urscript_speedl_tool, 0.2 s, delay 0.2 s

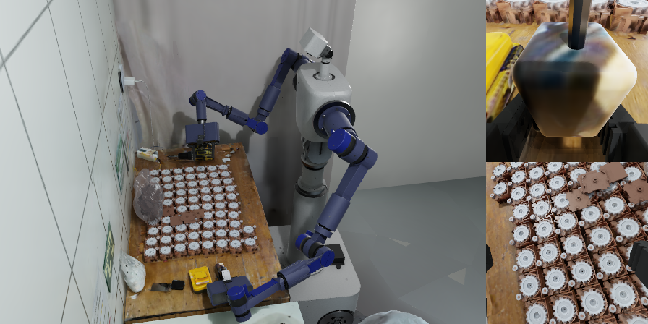R -177 1074 1612, 6 74 -67, -98 19 12, 81. L -74 1268 1086, -26 41 87, 96 2 28, 31. Camera 1291, 0 56 83, 100 0 0

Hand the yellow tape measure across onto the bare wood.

speedl(in_tool([0.000, 0.000, 0.000, 0.00, 0.00, 0.00]), a=5) # right
rq_move(0) # right
speedl(in_tool([0.000, 0.000, 0.000, 0.00, 0.00, 0.00]), a=5) # left
rq_move(105) # left
